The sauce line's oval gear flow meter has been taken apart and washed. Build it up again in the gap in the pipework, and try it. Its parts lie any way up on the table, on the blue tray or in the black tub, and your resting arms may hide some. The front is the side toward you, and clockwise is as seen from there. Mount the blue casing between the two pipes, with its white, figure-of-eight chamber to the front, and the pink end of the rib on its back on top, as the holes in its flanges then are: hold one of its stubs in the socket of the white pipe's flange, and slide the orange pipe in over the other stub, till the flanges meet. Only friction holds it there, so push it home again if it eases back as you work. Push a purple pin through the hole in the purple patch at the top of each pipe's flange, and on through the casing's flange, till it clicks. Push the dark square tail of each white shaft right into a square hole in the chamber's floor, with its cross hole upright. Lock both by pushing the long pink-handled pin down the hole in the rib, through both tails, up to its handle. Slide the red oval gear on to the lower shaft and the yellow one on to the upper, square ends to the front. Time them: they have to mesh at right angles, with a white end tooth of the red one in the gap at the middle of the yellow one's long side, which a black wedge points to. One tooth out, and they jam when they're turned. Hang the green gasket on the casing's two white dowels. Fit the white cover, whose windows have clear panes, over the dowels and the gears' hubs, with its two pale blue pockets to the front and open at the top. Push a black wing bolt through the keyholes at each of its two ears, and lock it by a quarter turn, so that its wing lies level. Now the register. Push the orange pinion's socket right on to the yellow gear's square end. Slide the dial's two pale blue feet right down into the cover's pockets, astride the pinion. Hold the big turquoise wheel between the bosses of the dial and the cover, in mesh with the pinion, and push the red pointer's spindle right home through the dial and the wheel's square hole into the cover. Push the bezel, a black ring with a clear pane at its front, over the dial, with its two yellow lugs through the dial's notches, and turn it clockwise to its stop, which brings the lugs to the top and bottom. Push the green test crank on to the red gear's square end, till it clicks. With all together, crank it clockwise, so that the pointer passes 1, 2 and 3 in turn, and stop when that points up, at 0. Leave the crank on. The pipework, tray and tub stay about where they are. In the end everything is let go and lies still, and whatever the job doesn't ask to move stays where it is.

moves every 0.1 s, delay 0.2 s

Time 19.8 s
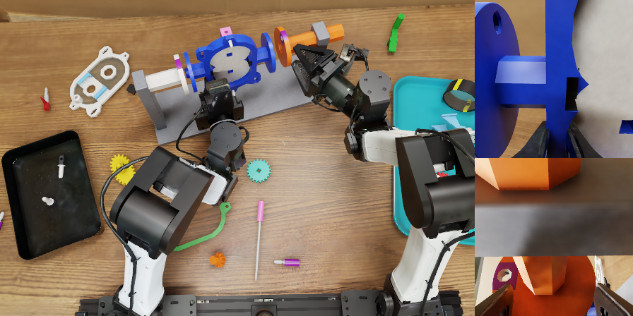C571 R529683369430500571500600500056 L483690359473498596596499527013

L501500499
L503499498
L503499497
L502498496
L501499497
L501499497
L502501498
L502501498
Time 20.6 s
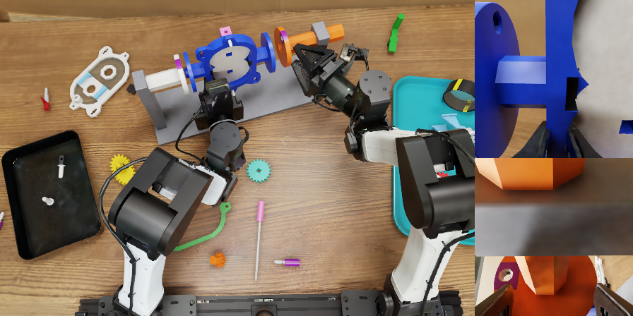C571 R529682369430500571500600500056 L483689359473498596596499527013

L501501498
L501501498
hold
hold
hold
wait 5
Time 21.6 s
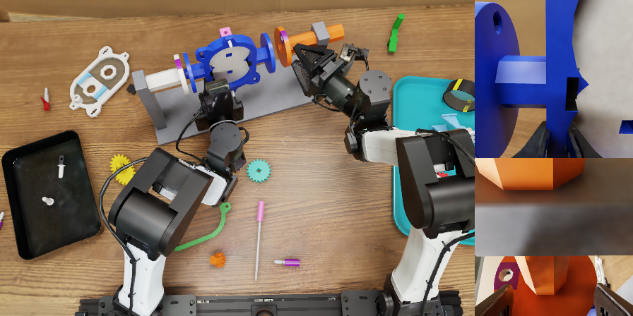C571 R529682369430500571500600500056 L483689359473498596596499527013

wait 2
L499500501
L498500503501500499490
L498500503
L498501504
L498500504
L497500504
L497500504
L498500504
L499501503
L500500503
L500501503
L500502503
L500502503
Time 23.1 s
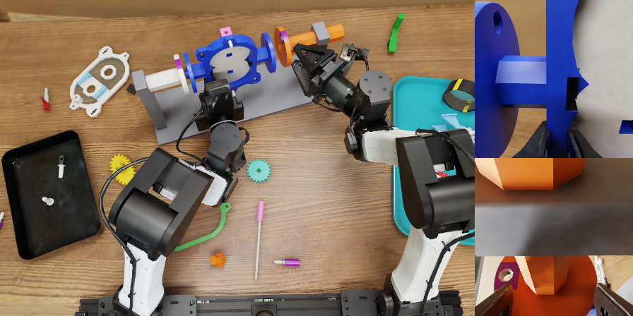C571 R529682369430500571500600500056 L483689359473498596596499527013

L500502503
L501502502
L501503502
L501503501
L501502500
hold
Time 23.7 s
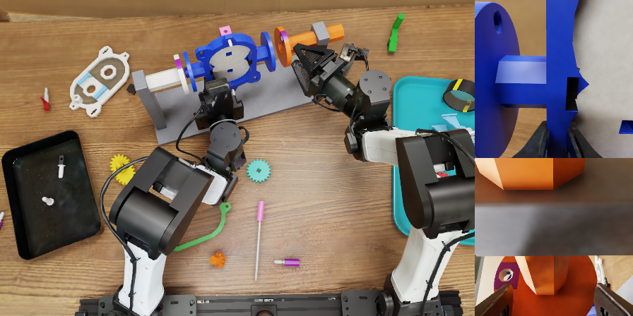C571 R529682369430500571500600500056 L483689359473498596596499527013

hold
L499501500
L499502500
L498502500499499499490
L497502500
L495501499500498499490
L492500499500497500490
L491500498500496500490
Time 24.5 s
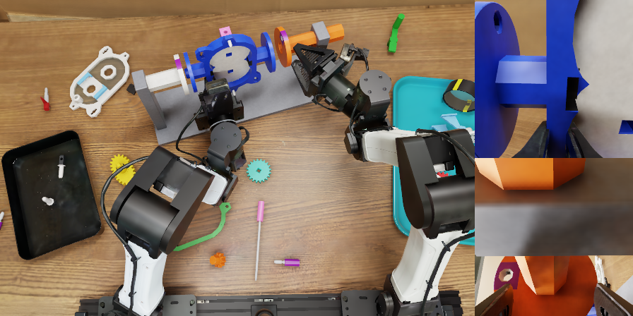C571 R529682369430500571500600500056 L483690359473498596596498527013

L490500498500495500490
L491500497500495500490
L491500497500496500490
L492501498500496500490
L492501498500497500490
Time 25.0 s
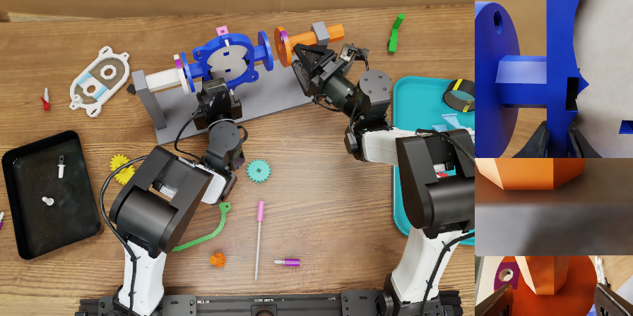C571 R529682369430500571500600500056 L482690360472498596596497528013

L492501498500497500490
L492501498499497500490
L492501498499496500490
L492501498499496500490
L493501498499497500490
L493501498499497500490
L493501498499497500490
L493501498500497500490
L494500498500497500490
L494500498500497500490
L494500498
L494500498
L494501498
L494501498
L495500498
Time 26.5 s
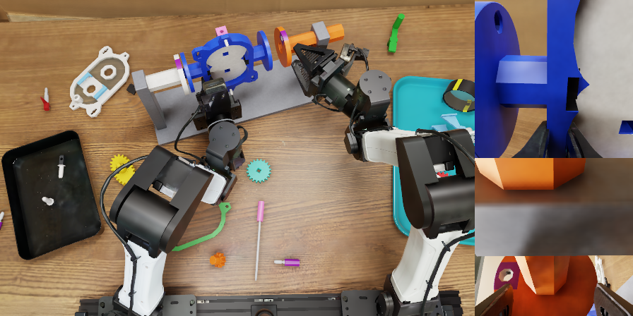C571 R529682369430500571500600500056 L481690359471498596596497529013

L495501498
L495500498
L495501498
L495501498
L495500498
R499499500 L495500498
R498497499 L495501498
R495495498500501500488 L495500498
R492494497500501500488 L495501498
R488496496500501500494 L495500498
R486500496 L495501498
R482501494 L495500498
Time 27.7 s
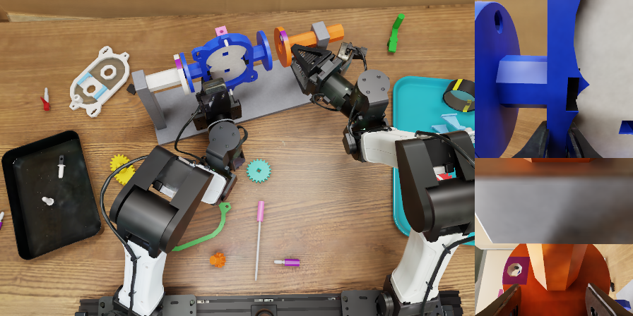C571 R527680369429498571499600502045 L481690359471498596596497529013

R479501493 L495500498
R478501492 L495500498
R480501492 L495501498
R482502493 L495500498
R483501493 L495500498
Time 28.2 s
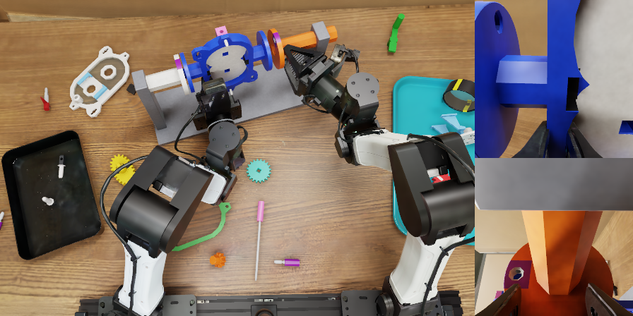C571 R523680368432498573499600502045 L481690359471498596596497529013

R486501494 L495501498
R485502493499497500500 L495501498
R484502492499497500500 L496500499
R484502492499497500500 L497500499
R483502492499496500500 L497500499
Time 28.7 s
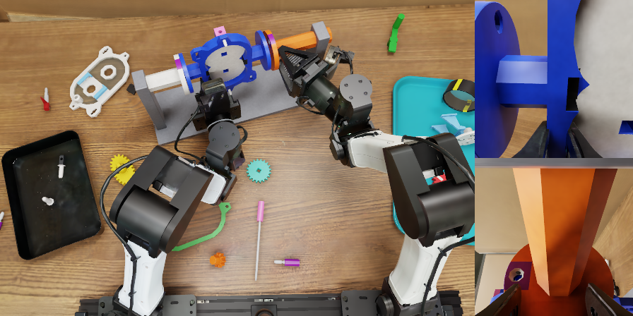C571 R521680368433498574499600502045 L481690359470498595595497530013

R483502491499495500500 L497500499
R483502491499494499500 L498500499
R484502491499494499500 L498500499
R484501491499494499500 L498500499
R484502491499494499500 L498500499
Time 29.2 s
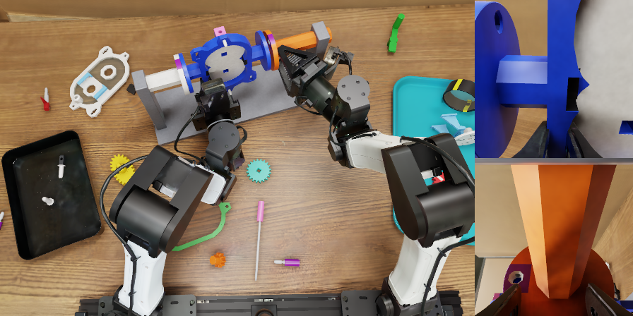C571 R520680368434498575499600501045 L481690359470498595595497530013

R484502491500494499500 L498500499
R485501491500494500500 L498500499
R485501491500494500500 L498500499
R486501492500494500500 L498500499
R487502492500494499500
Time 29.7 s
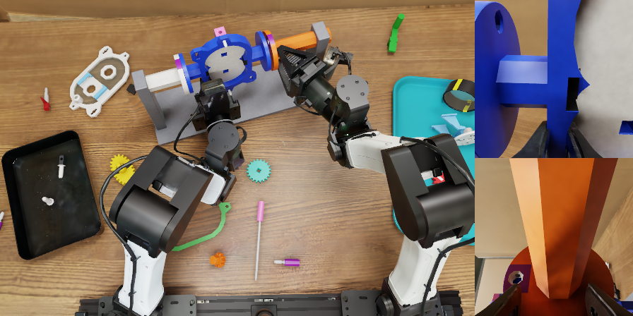C571 R520680368434499576499600501045 L481690359470498595595497530013

R490502493500495499500
R492501494500495499500
R492501494500495499500
R492501494500495499500
R492501494500495500500
R492501494500495499500
R492501494500495499500
R492501494500495499500
R492501494500495500500
R492501494500495500500
R492501494500495499500
R496501495500496500500
R501501495500497500500
R508500492500499500506
R515500489500500500506
R523499480
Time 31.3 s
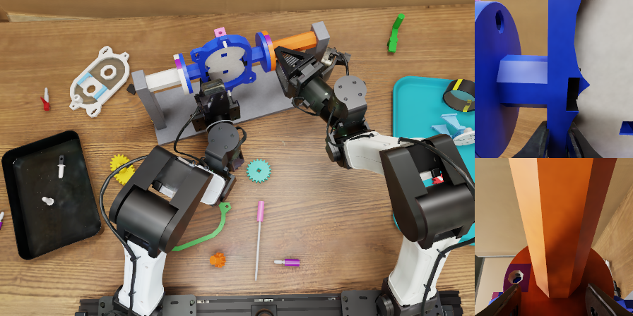C571 R519680367434499575499600501045 L480690359470498595595497530013

R530498474
R527500472500501494500
R528503479499505488500
R521506481499506478494
R512509480500504470494
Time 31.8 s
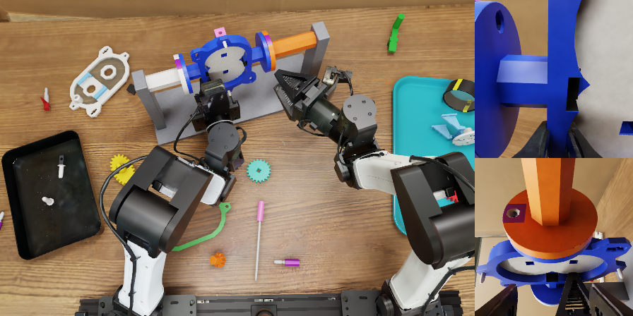C571 R519681352426504567502600497050 L480690359470498595595497530013

R509510472503500464500
R512509469507498461500
R521509464510494460500
R526511461511492459500
R528512463514487460500
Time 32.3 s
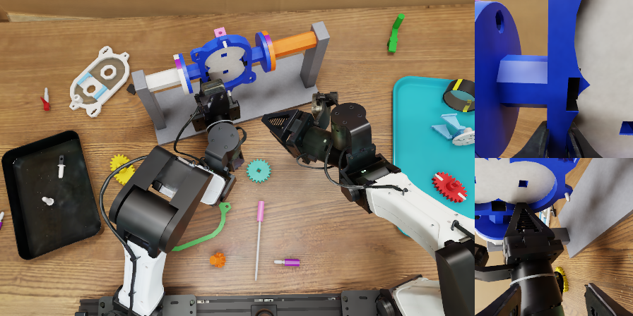C571 R514688328423541549542590489045 L480690359470498595595497530013

R527513466516484461500
R521518475518480463500
R515520484519476465500
R513521489520473467500
R514523490519471468500
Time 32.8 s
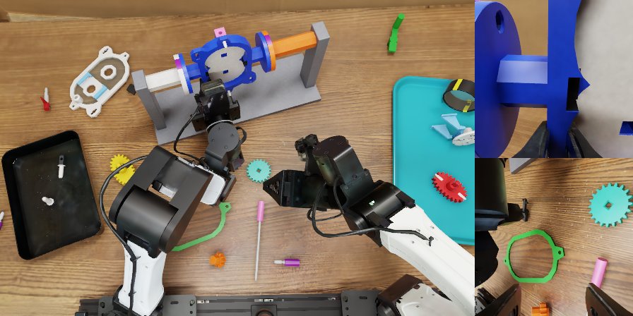C571 R516697298435572523576563516045 L480690359470498595595497530013

R516524490518470468500
R518523491518468469500
R521519493518467471500
R522517495517466472500
R524515496516465473500
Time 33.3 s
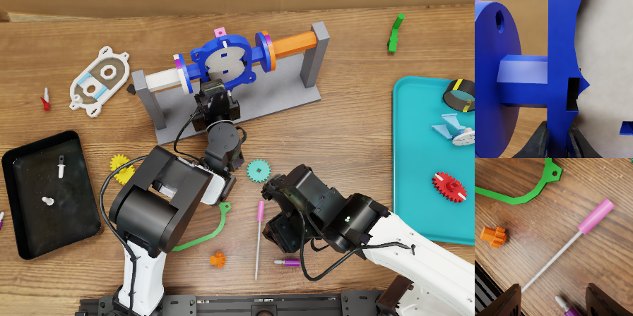C571 R517706279455589502570534563045 L480690359470498595595497530013

R525513497515463474500
R527510499515463476500
R527507502514462477500
R523504509513470481500
R518503515512477485500
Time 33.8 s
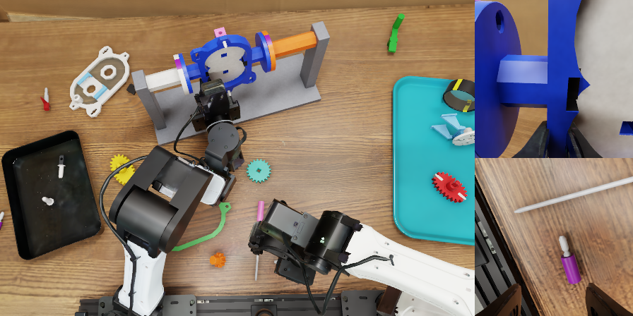C571 R524711263484598491528514595045 L480690359470498595595497530013

R512502522512488490500
R508501525511496493500
R507501527510501494500
R507501526509503494500
R506501526509504494500
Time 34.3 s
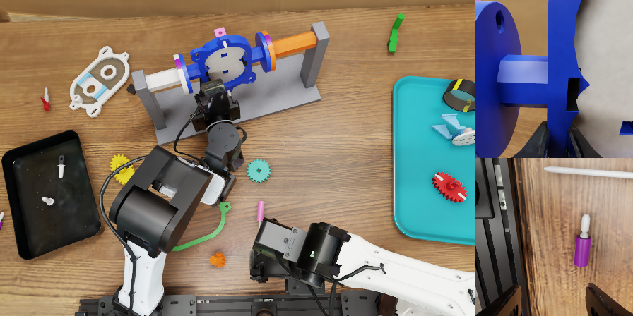C571 R528711259495600491500509600045 L480690359470498595595497530013

R506501526509505495500
R506501523508505495500
R506500518507504496500
R505500512505502497500
R504500507503502498500
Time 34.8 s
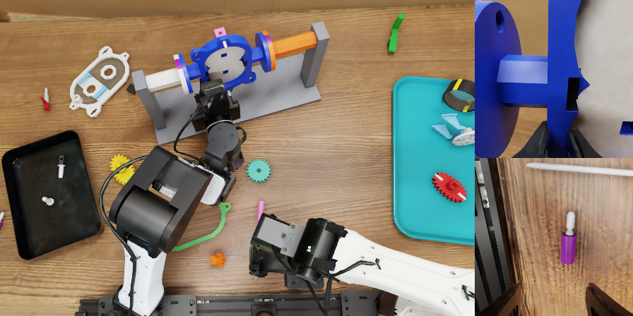C571 R528712263498600496501504600045 L480690359470498595595497530013

R502500504
hold
hold
hold
hold
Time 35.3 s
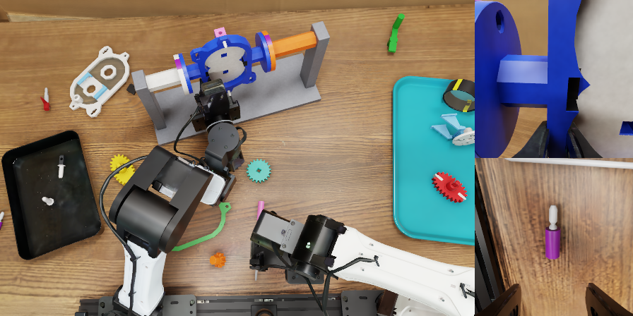C571 R530712266501600500503500600045 L480690359470498595595497530013

R499506499500501501500
R498512499500502501500
R500522498499503501500
R505530496498503499500
R509531493498503498500
R508527494498503498500
R507523494498502498500
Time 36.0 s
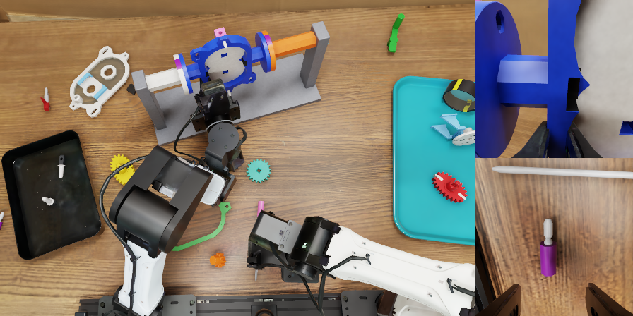C571 R528717267498600501505499600045 L480690359470498595595497530013

R507520494
R507517494
R506515495
R506514495
R507514495
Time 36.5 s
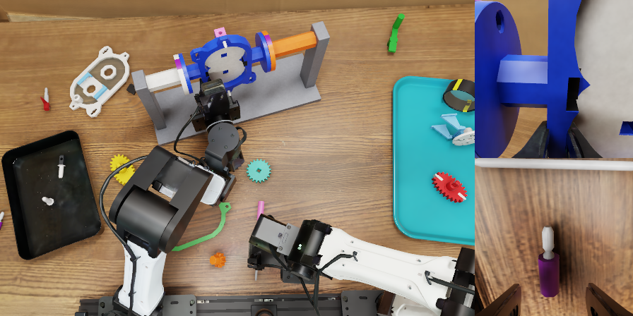C571 R528723266499600500506500600045 L480690359470498595595497530013

R507514494
R507513495
R507511495
R507508495
R506507495
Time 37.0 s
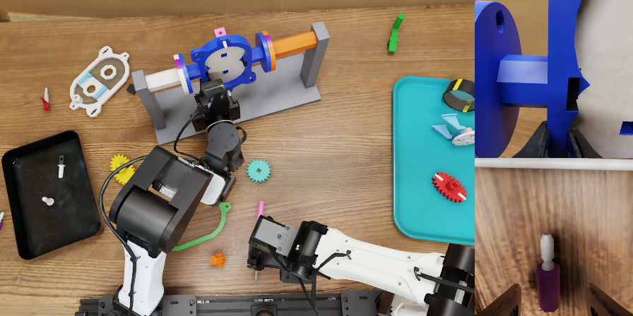C571 R528726266499600500506500600045 L480690359470498595595497530013

R506507495
R506507495
R506506495
R505505495
R502503497
R501501498
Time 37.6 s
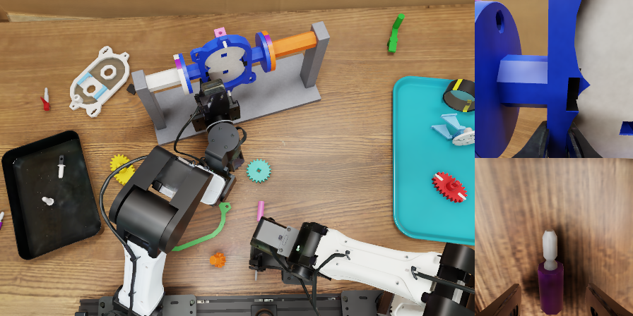C571 R529728266500600500507500600045 L480690359470498595595497530013

hold
hold
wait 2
R499500500500500501462
R500500500500500501462
R500499500500500500484
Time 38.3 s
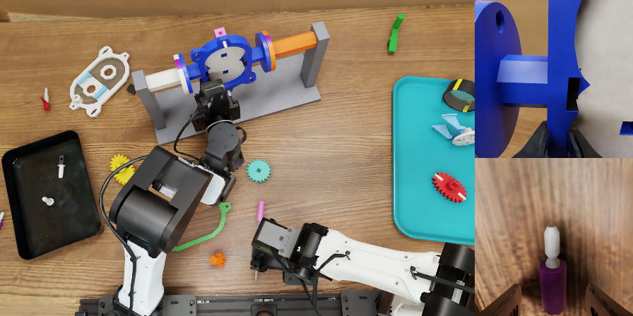C571 R530728265501600499507501600034 L480690359470498595595497530013

R500499500500500500493
R499499500500500500493
R499499500500500500493
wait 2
R500496500
R501493500
R499481502
R497470504
R488459519503499506490
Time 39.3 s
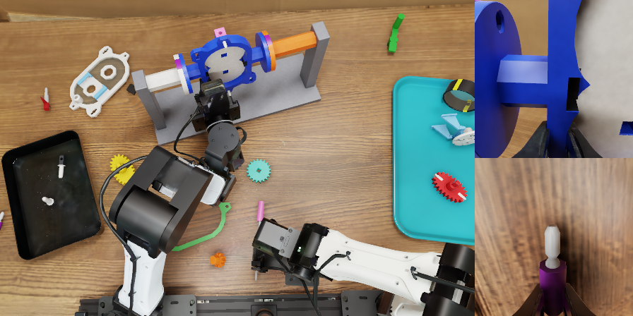C571 R532728265503600498507501600014 L480690359470498595595497530013

R482454532505498509490
R483454550507495511490
R486455561509491512490
R495456567511489510490
R502456567512487508490
